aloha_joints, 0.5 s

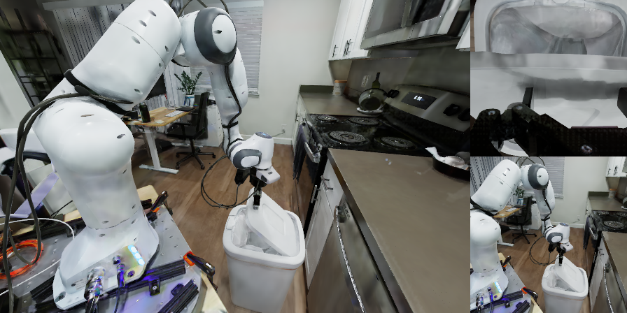R joints 13 46 -6 -124 28 168 30, 508 32 -183, -2 2 -100, 74 67 0, 86. Camera 35 -416 401, 54 70 -46, 79 -61 0
[0.226, 0.809, -0.101, -2.166, 0.482, 2.939, 0.518, 0.99]

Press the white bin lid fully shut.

[0.239, 0.954, -0.022, -2.159, 0.542, 3.110, 0.556, 1.00]
